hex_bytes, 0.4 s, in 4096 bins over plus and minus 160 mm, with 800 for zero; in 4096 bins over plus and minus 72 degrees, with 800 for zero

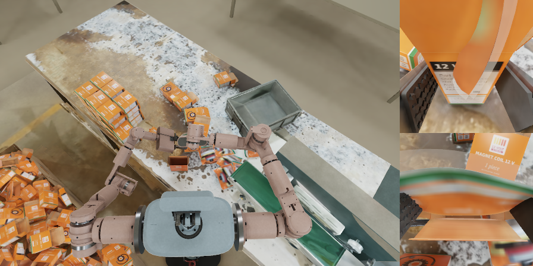R -25 1200 626, -3 83 55, 100 0 6, 77. L -70 1302 632, 84 54 5, 6 0 -100, 46. Camera 1376, 2 88 48, 100 -2 0

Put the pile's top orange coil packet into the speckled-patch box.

7448139407F66FE7FA19C800800800800800805784
